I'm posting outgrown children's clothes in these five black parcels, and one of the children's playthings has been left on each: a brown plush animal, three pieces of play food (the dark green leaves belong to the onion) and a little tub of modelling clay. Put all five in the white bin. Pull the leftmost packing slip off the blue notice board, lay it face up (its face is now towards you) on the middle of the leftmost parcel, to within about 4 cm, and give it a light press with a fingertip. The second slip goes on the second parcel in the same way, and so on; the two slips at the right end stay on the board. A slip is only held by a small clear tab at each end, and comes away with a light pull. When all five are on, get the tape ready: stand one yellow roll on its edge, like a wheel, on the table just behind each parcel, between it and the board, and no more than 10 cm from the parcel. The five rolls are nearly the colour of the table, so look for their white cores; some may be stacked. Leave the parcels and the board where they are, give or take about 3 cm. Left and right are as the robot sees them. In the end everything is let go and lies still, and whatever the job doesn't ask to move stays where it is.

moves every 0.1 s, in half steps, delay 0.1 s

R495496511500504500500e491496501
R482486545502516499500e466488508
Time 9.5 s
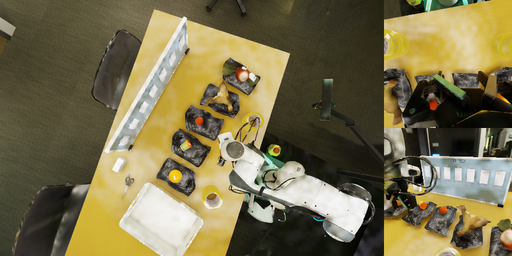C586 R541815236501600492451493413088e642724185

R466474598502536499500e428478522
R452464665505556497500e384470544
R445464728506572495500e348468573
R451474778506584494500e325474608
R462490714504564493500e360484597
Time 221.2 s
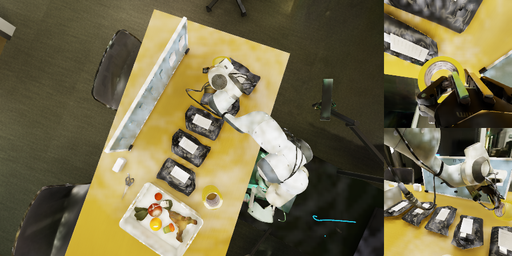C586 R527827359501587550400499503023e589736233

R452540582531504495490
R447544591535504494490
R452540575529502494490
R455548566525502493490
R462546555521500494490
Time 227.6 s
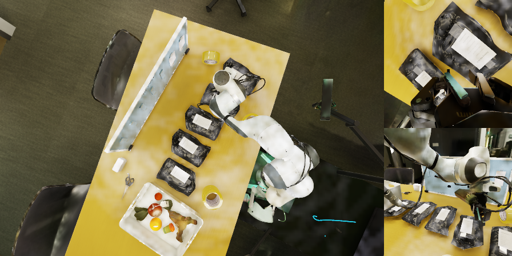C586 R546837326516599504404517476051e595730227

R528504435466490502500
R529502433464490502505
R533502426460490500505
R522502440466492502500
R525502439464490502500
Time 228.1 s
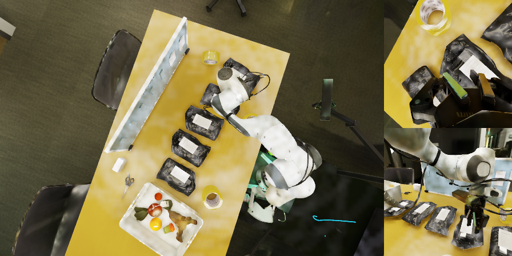C586 R556837313523596484407516467056e597730227

R529502433460490502500
R519504443466492502500
R522504442463492503500
R526506437462490501500
R516508448466492502500
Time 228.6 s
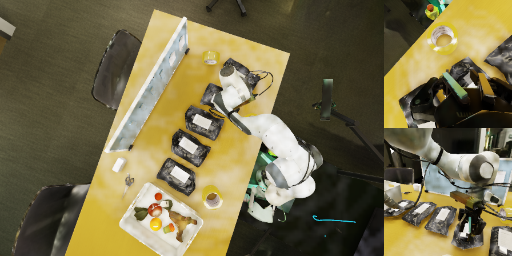C586 R564836301530589465410513458056e597730228

R518512447466494502500
R516514448466494502500
R516516448466494502500
R504516466475496505500
R501518471477498506505
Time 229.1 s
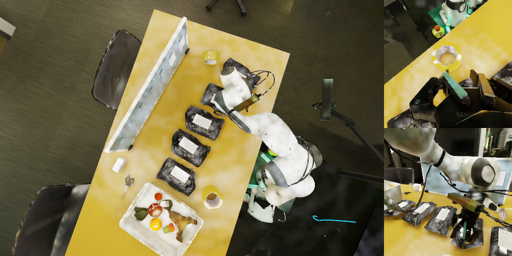C586 R571835291536580452413509451056e597730229

R500516473479498506505
R500514473479500506500
R497514474481500507500
R494516477483500507500
R494516479485500508500
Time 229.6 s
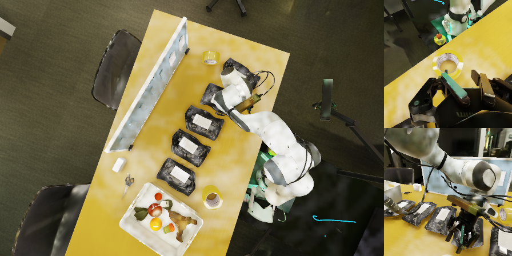C586 R575835287539574445415506448061e596731230

R493516481486502506500
R494516479486502506500
R493516483488502507500
R489518488491502508500
R486518492493502508500
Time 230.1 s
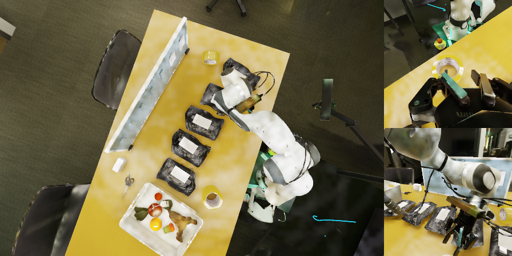C586 R577835284541570442416505446061e596732231

R485516495495504509500
R485516495495504509500
R485516495495504509500
R486514498496504507500
R489512501498502506500
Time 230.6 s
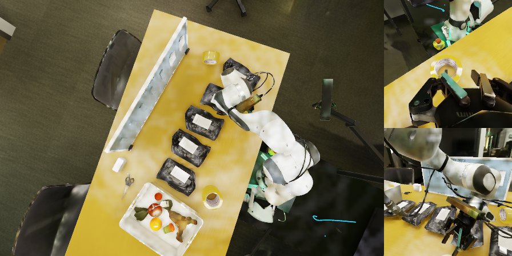C586 R576836283539570440415501447061e596732231

R491508503
R494506505
R494504506
R496502507
R498500506
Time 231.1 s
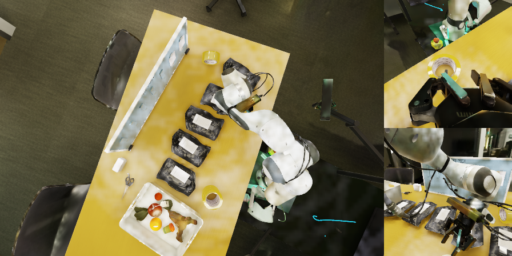C586 R575837283537570439415500448061e595732232

hold
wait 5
R508516488
R513534477
R519544466
R523548459
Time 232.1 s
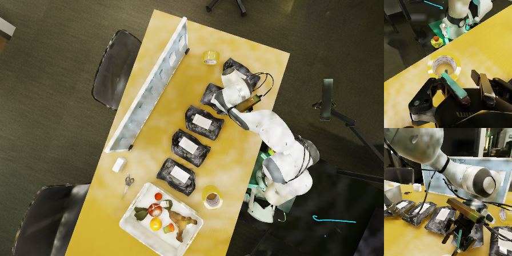C586 R575840282537571440415500448061e595732232

R524542457
R523536459
R523532459
R523528459
R517516465
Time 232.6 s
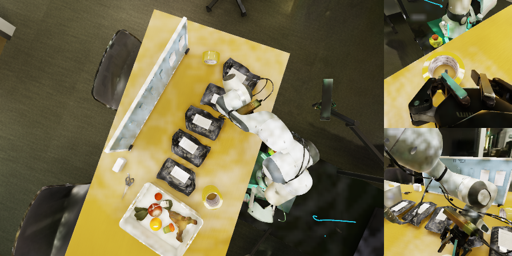C586 R578848277537570439415500448061e595732232

R513504472
R508496480502500501460
R508496481502500501460
R507496483502500501460
R507498483502500501460
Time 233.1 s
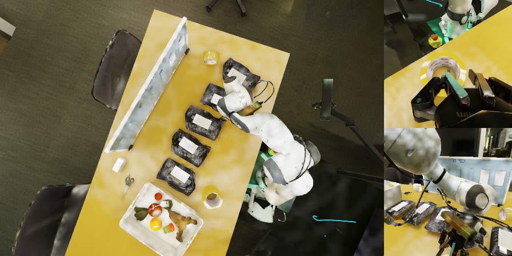C586 R579849276537570439415499448040e596732231

R507500483502500501460
R505500485502500499469
R503502490502500499478
R502500492501500498478
R501500496501500498478
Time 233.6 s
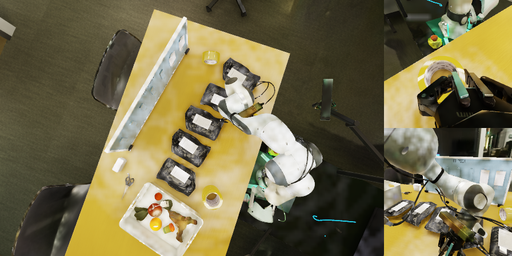C586 R580849274537570439415499448023e597731230

hold
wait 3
R498470501502500499490
R494440505
R466414523518506501490
R440392540530510505490
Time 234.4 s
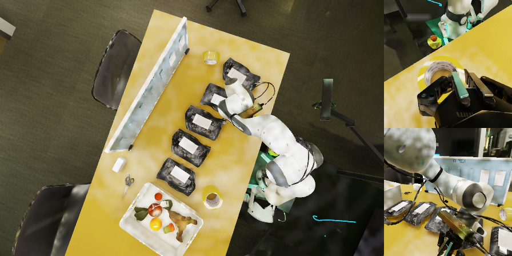C586 R578846274536572441414500448023e599729227

R424394552538512507490
R417404554538514507490
R424428550536514507490
R425446553534514506490
R422456556535514509490
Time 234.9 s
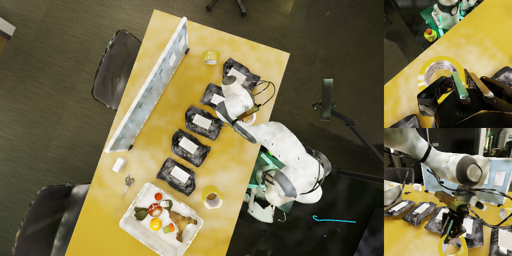C586 R564832282528586457410508456023e603725220

R429460556531512507490
R426460557534512506490
R423458560536512507490
R431462556534512506490
R430464558536510505490
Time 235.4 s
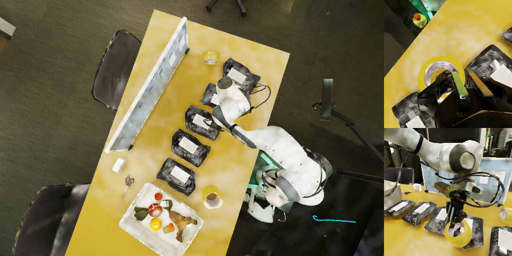C586 R550828290520595475406511466023e604724217

R429466562539512503490
R436470560535510502490
R433474561536510505490
R430478564538512505490
R438480560534510504490
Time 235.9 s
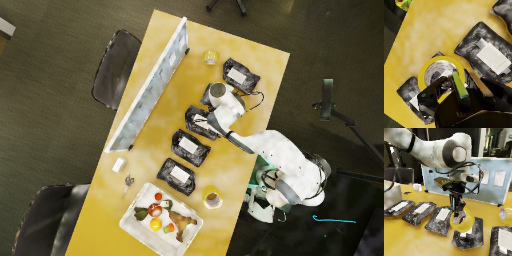C586 R536825299514599496404512477023e603724215

R433486561535510502490
R428492566537512503490
R433498563533510502490
R428506566535512502490
R424508571537512503490
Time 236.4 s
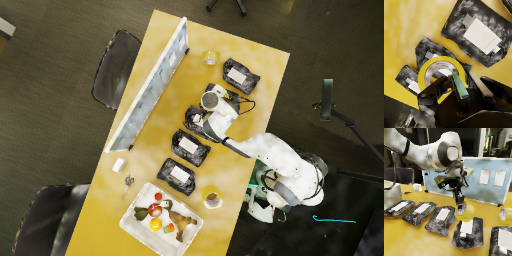C586 R524824306510598516402512487023e600725216

R429508568533510502490
R426512572535512502490
R421514574537512503490
R425514573535512502490
R423520575535512502490
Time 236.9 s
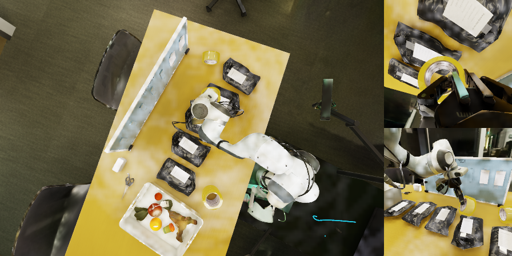C586 R511827313507593537400509497023e593728218

R422522579537512501490
R426522580535512500490
R423528581537512501490
R420530584539514502490
R424530584537512501490
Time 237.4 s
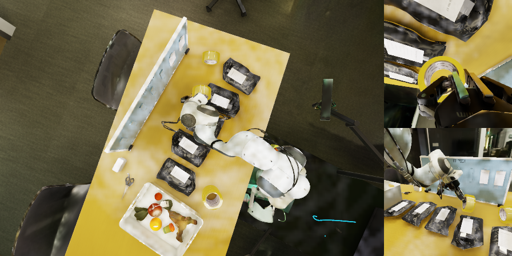C586 R498832321507584555400504507023e584733222

R433538576533510502490
R445542569527508500490
R460540563523506499490
R467532559520504498490
R473524554518502497490
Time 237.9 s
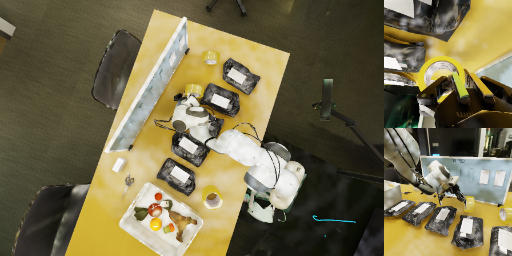C586 R489841326508576564401500512023e573741225

R477516549516502496490
R480510546514502494490
R485508542512500493490
R488508538510500495490
R493510538510500495490
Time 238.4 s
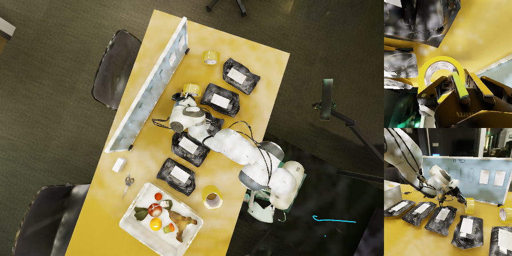C586 R486846328508574567401498514023e569744226

R495510536508500494490
R495506536508500494490
R496506534508500494490
R496506534508498494490
R498506533506498494490
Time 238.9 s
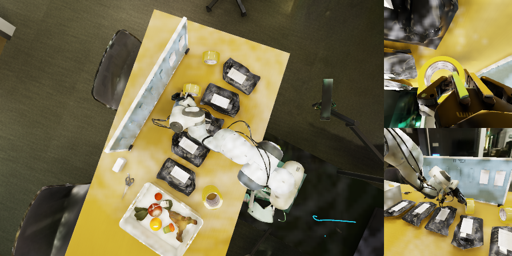C586 R486846328508573568401498514023e569745226

R498506533506498494490
R498506533506500494490
R497506530506500494490
R499504525506500495490
R499504518504500495490
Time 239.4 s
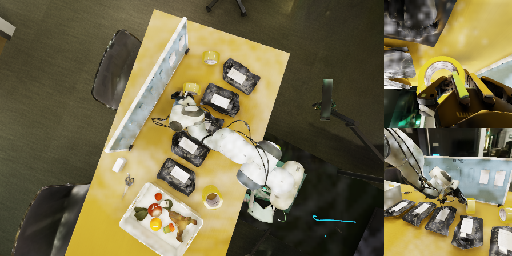C586 R486846331509572569401499514023e568746227

R500504513
R501504509
R505502506
R505502504
R506502502
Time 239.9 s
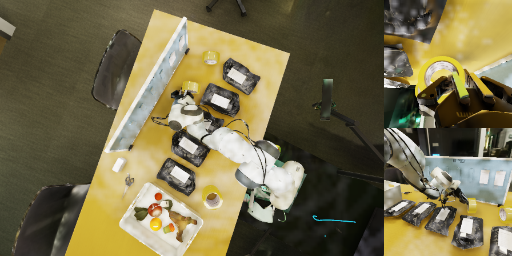C586 R485847332509571570401499514023e567748227

R506502500
R506502500499500498524
R506502500499500498524
R506502500499500498524
R505502497499500498522
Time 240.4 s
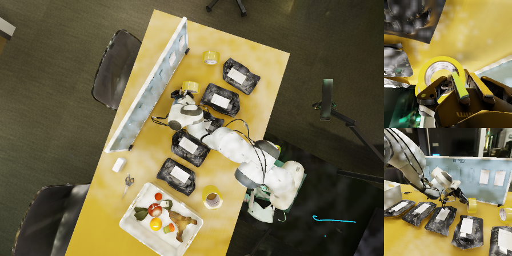C586 R486847333510571570401500514033e566748228

R501496496500498500513
R499490496500498500505
R499490496
R499490496
R499490496
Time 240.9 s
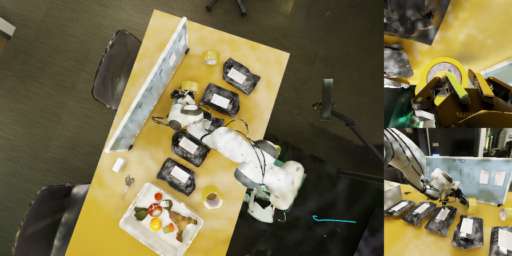C586 R486848333510571570401501514046e566748228

R499492496
R499494496
R502496494
R502500494
R501490484
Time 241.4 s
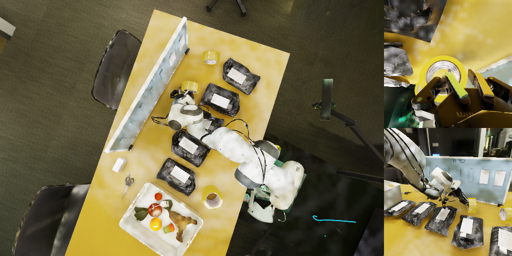C586 R485847333510571570401500513046e567748227

R501480471
R502468461
R501460454
R502450446498502499516
R502444438498502499516
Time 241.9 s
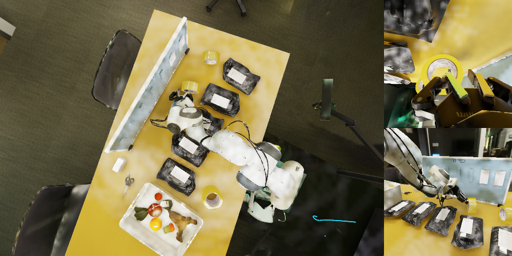C586 R484841328509570571401500513048e568745225

R506460452498502499513
R510480467
R513498483
R512508493
R509510497
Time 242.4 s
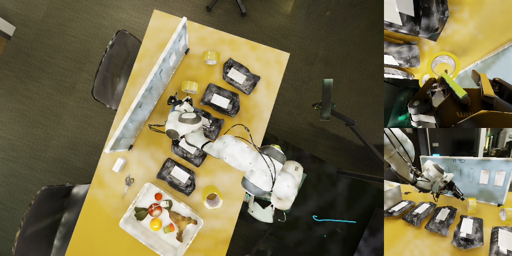C586 R483835322509570571401501512062e571741221

R506506500
hold
hold
hold
hold
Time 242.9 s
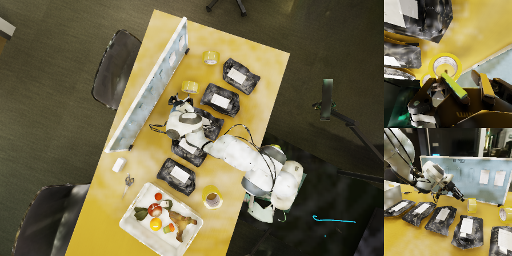C586 R484836322510570570401501513062e571741221

hold
hold
hold
hold
R499500496e500500500
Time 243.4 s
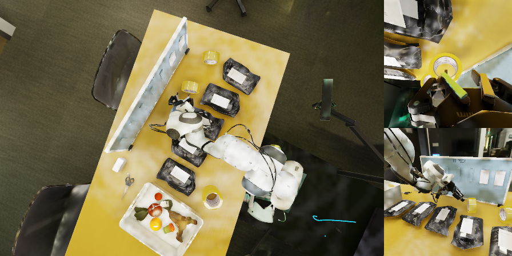C586 R485836322510571570401501513062e572740221

R505500485494502500500e505496497
R512502468487506500500e511488493
R521502446481508500500e521480487
R528504421473508498500e529472480
R538504397465508498500e539464474
R545504374459506498500e549458469
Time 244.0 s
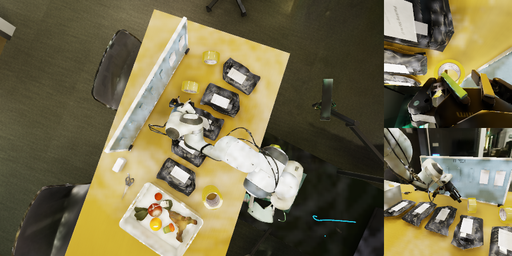C586 R487837312513579559402501520062e574738219

R550502350452506498500e557454465
R554500328446504498500e564452461
R556496308440502498500e571450459
R557492292437500500500e577452459
R557486279432496502500e582454458
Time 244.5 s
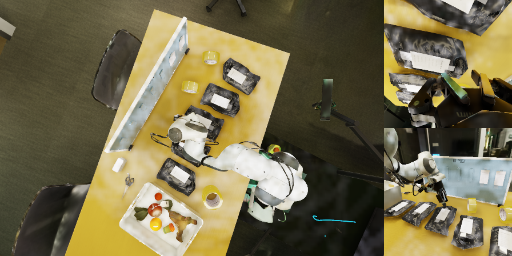C586 R495839280516595526403509524062e584731213

R556478268432494504500e586456457
R555470264431492508500e591460457
R555460264430490510500e592464459
R554450268431488513500e594470460
R554442276433488515500e593474462
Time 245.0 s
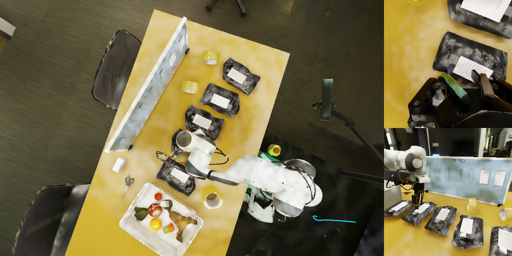C586 R503834234512597479402515514062e598724206

R550436289436488518500e590480465
R546432307440488519500e587484468
R544430329446488519500e580488470
R539432351452490519500e573492474
R533438376459492519500e565494478
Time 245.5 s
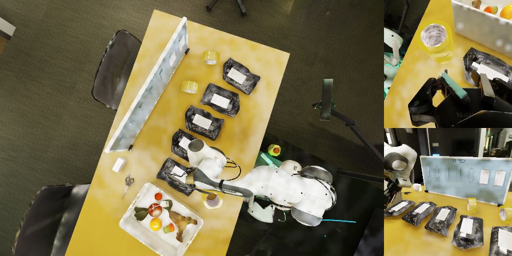C586 R510821195507582443400509501062e611721200

R528446402466494517500e555496483
R522458429475496513500e544498486
R515472457483500509500e531500493
R508486481492502506500e518500495
R501494496
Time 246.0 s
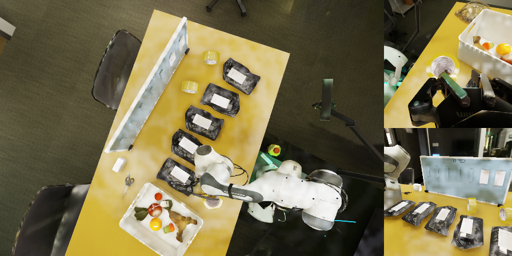C586 R515813179503571430400501496062e619720197

R499498504
R496498507
R496498507
R496498507
R496498507
R495500509
R495500509
R496500507
R496502505
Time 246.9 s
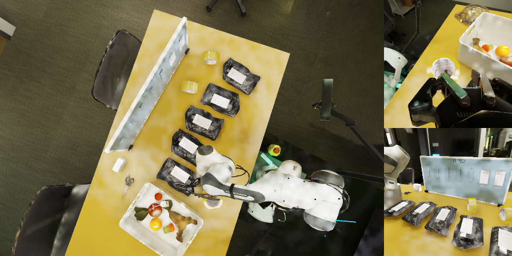C586 R515813179502571429400500497062e620720197

R497502503
hold
hold
hold
hold
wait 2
